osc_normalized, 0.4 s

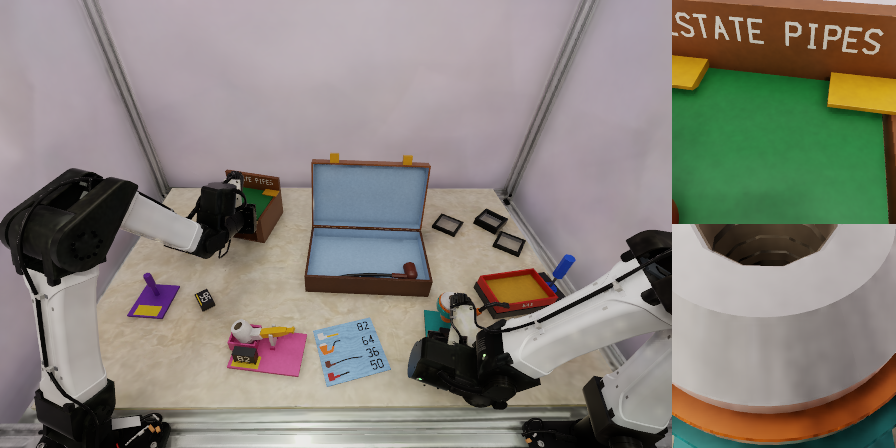R 188 -214 20, 78 -12 -61, -14 -99 1, 59. L 511 259 101, 91 -5 -40, -6 -100 -1, 43. Camera -172 28 638, 76 -1 -65, -1 -100 1

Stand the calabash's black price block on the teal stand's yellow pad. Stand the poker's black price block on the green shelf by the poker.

[-0.002, -0.001, 0.000, -0.001, 0.002, 0.000, -0.32, -0.001, 0.003, 0.000, 0.000, 0.000, 0.000, 1.00]
